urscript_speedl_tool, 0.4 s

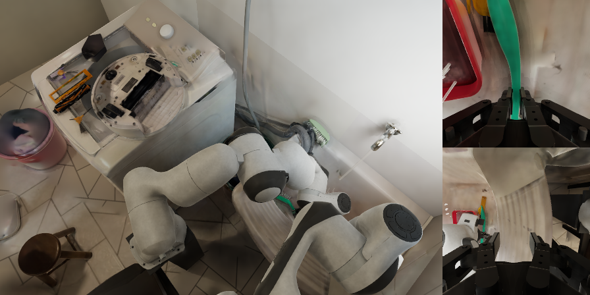R 310 806 97, -1 100 -2, -75 -2 -67, 42. L 343 1247 320, -26 95 15, -84 -15 -52, 9. Camera 1300, 0 89 46, 100 0 0

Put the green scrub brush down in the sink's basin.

speedl(in_tool([0.000, 0.000, 0.000, 0.00, 0.00, 0.00]), a=5) # right
rq_move(130) # right
speedl(in_tool([-0.001, 0.001, -0.008, -0.01, -0.01, 0.01]), a=5) # left
rq_move(173) # left
